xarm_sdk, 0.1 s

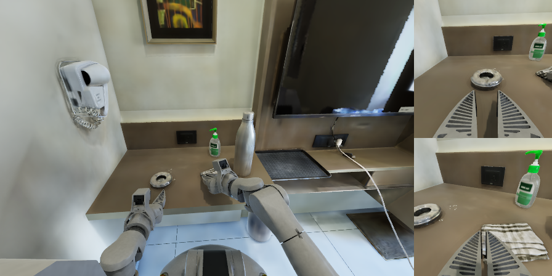R 375 38 25, 77 44 -47, 49 -87 0, 8. L 263 240 32, 94 7 -34, 8 -100 -1, 45. Base. Camera -241 26 555, 89 1 -46, 0 -100 0
right.set_servo_cartesian([374.8, 38.4, 25.4, -179.6, -61.8, 29.2])
right.set_gripper_position(59)
left.set_servo_cartesian([263.2, 240.3, 31.5, -179.1, -70.2, 3.4])
left.set_gripper_position(321)
base.move(0.0, 0.0, 0.0)

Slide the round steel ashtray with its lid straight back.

right.set_servo_cartesian([379.7, 29.2, 26.0, -179.9, -61.8, 29.4])
right.set_gripper_position(0)
left.set_servo_cartesian([263.4, 240.2, 31.6, -179.3, -70.2, 3.6])
left.set_gripper_position(320)
base.move(-0.1, 0.0, 0.0)
